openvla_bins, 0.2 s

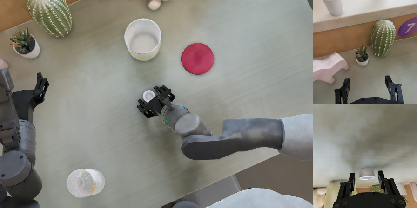R -17 -19 1039, -39 -32 86, -77 63 -11, 47. L -290 -47 857, -21 -69 70, 97 -24 5, 72. Camera 1038, 0 -18 -98

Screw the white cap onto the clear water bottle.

127 128 129 128 128 128 169 128 128 128 128 128 128 255
